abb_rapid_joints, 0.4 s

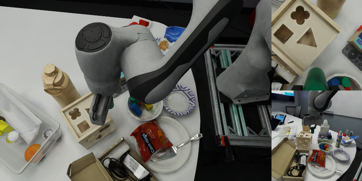R joints 5 10 14 -130 -5 142 76, 507 177 231, 3 0 -100, -14 -99 0, 29. Camera 410 420 777, 2 -45 -89, -100 -5 1
MoveAbsJ [5.2,10.3,14.1,-130.5,-5.1,141.9,76.1], vmax, fine, tool0;
g_MoveTo 29.0;

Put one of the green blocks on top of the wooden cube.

MoveAbsJ [4.6,12.5,14.5,-125.1,-4.8,137.0,73.0], vmax, fine, tool0;
g_MoveTo 23.2;
